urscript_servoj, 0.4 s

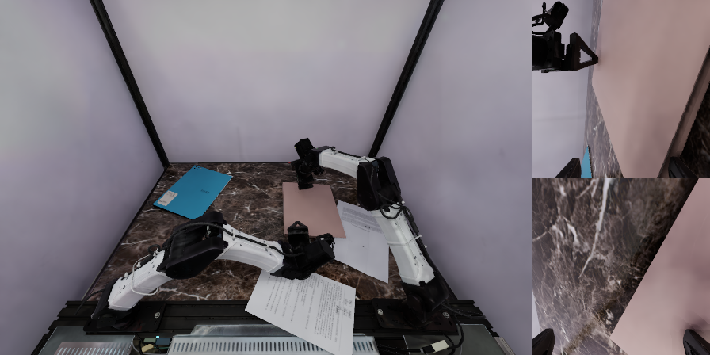R joints 29 143 125 -41 4 98, 548 -146 54, 47 16 -87, -83 -24 -49, 94. L joints -79 143 100 -4 -63 35, 255 -113 54, 93 -13 -35, -37 -15 -92, 61. Camera -165 3 675, 76 0 -65, 0 -100 -1
servoj([0.5002, 2.4994, 2.1757, -0.7216, 0.0639, 1.7120]) # right
rq_move(5) # right
servoj([-1.3824, 2.4910, 1.7525, -0.0700, -1.1000, 0.6123]) # left
rq_move(94) # left

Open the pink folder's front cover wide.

servoj([0.5130, 2.5308, 2.1861, -0.7168, 0.0930, 1.7315]) # right
rq_move(4) # right
servoj([-1.3823, 2.4915, 1.7466, -0.0581, -1.0989, 0.6175]) # left
rq_move(95) # left
